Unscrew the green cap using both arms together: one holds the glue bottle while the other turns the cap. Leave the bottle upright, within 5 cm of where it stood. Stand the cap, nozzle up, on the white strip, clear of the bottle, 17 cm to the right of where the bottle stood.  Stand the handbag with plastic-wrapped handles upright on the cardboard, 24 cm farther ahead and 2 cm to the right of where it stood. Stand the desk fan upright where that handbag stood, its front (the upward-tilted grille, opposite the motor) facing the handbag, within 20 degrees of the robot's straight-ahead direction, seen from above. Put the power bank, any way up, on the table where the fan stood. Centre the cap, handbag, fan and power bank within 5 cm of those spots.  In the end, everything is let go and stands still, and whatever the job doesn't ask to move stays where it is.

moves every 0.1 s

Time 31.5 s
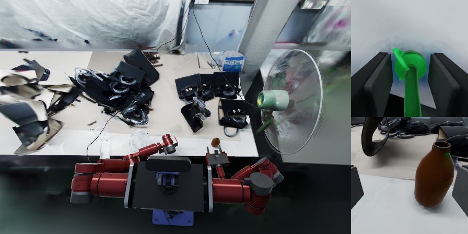C562 R568828358490533594599499511078e632777315 L483854359500600500590500543038e427784320

L500500500500500500513
hold
hold
hold
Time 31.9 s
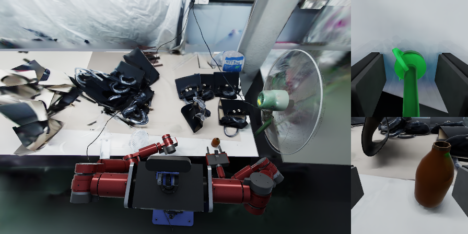C562 R568828358490533594599499511078e632777315 L483854359500600500590500543044e428784320

L500477500500500500534
L500453500500500500534
L502446501501500499516
L502446501e511490504
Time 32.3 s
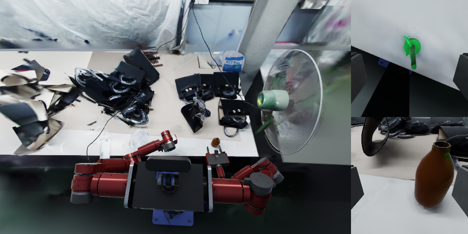C562 R568828358490533594599499511078e632777315 L482835359499600500590501543079e429782322

L501447502500501499500
L500446502499502498500
L484458508497508495500
L470471513495513492500
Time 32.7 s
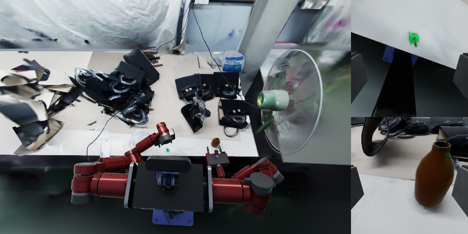C562 R568828358490533594599499511078e632777315 L477815361504600495594498534079e429777326

L464475515494513492500e468495525
L464475515494514492500e467491526
L461475517495514493500
L462475515494513493500
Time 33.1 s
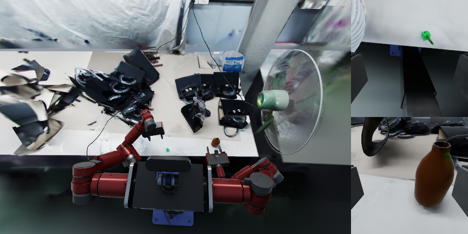C562 R568828358490533594599499511078e632777315 L461804367513598482599489512079e417773336

L463474515494513493500
L463474515494514493500
L463474515494514493500
L463474515494513493500
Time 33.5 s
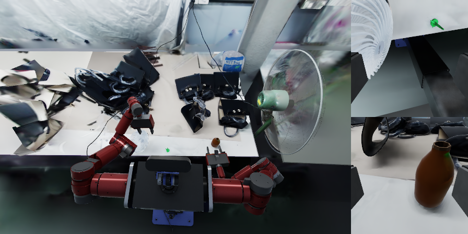C562 R568828358490533594599499511078e632777315 L446793373518593468597478491079e408765345

L478485510497507496500e479483513
L494496504e490495504
hold
hold
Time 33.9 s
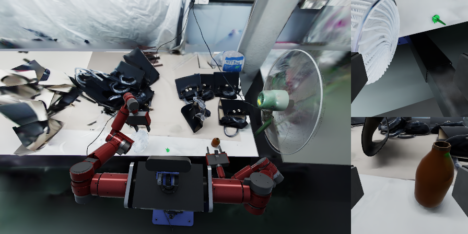C562 R568828358490533594599499511078e632777315 L442791374519592466596475488079e402761348

hold
L495503501500501498500e493502500
L484509503501505494500e476506500
L470514505503510491500e457508498
L459516503504512489500e445508495
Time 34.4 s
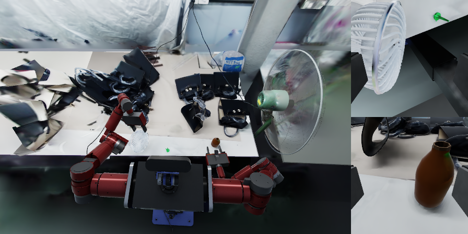C562 R568828358490533594599499511078e632777315 L434795376526590466590464476079e391763347

L457515500504512489500e443505491
L463511498504510492500e451502490
L475506497503505495500e469500492
L489503499e487500496
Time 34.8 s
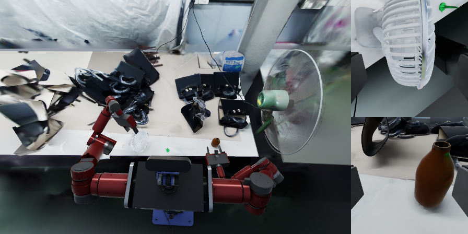C562 R568828358490533594599499511078e632777315 L422798376533588467582456463079e374765345

L497501500
hold
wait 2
R493502501500498500500e497501502
R474507503499494500500e488502507
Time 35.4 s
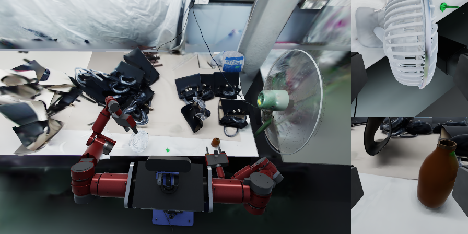C562 R565829359488534593599499514078e630777316 L421799376533588467582456463079e373765344

R451512504498488501500e477503513
R432514503498482501500e468502518
R419514502498479500500e461500520
R411512498498477499500e455499520
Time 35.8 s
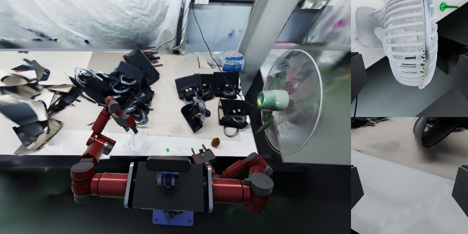C562 R539836361466537586593500537079e618778322 L421799376533588467582456463079e373765344

R408509493498477499500e451496518
R412505489498478499500e451494515
R421501486499480499500e455493511
R434498486500483499500e461493508
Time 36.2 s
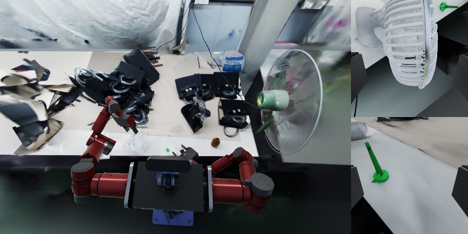C562 R502840357440541569576501565079e598776329 L421799376533588467582456463079e373765344

R450497488500487499500e471493505
R471497493500493499500e483496502
R490498497e494498501
R498499499
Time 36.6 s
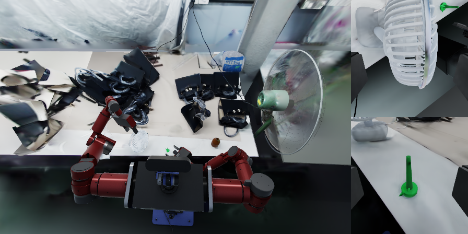C562 R488839354433542561567500574079e590774331 L421799376533588467582456463079e373765344

hold
hold
hold
R496504503500500500460
R493507507500500500460
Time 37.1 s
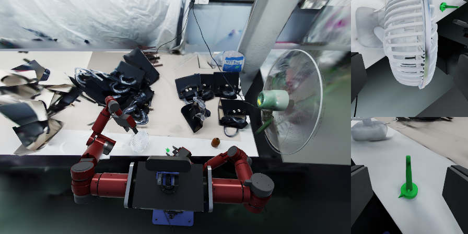C562 R487840355433543561567500574052e589774330 L421799376533588467582456463079e373765344

R492508507500499501469
R492508506500499501487e499510491
R495505504500500500495e502510491
R496506504
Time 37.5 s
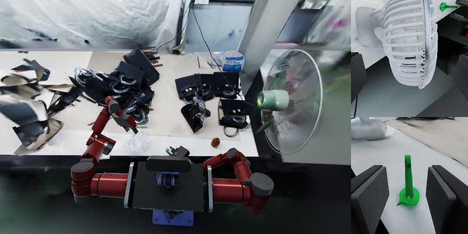C562 R484843358432542560567500575032e588777328 L421799376533588467582456463079e373765344

R494507505
R494506505
R494506505
R494505504
